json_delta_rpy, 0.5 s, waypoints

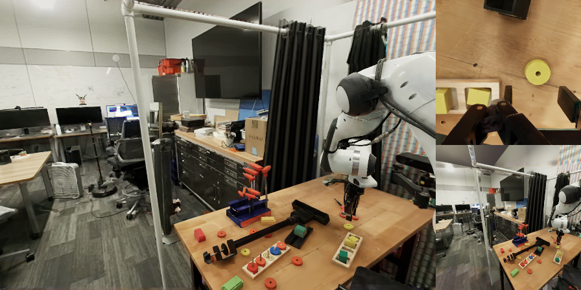R 301 -523 68, -1 1 -100, -2 -100 -1, 51. Camera 125 468 606, 69 -69 -24, -71 -70 -2

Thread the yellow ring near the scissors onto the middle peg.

{"arm": {"position": {"x": 3.0, "y": -11.8, "z": -8.7}, "rotation": {"roll": -0.7, "pitch": -0.3, "yaw": 0.7}}}
